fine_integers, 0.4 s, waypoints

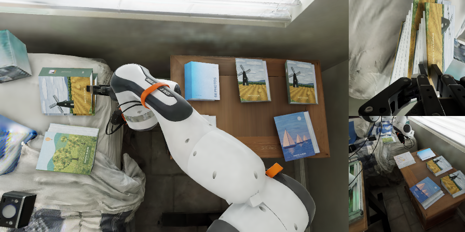R 662 534 57, 23 83 -51, -20 55 81, 14. Camera 427 323 876, 15 -9 -98, -5 -100 8
66191,53392,5681,-998,24911,13611,1410

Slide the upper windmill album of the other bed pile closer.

66214,53458,6087,-958,24911,13619,39
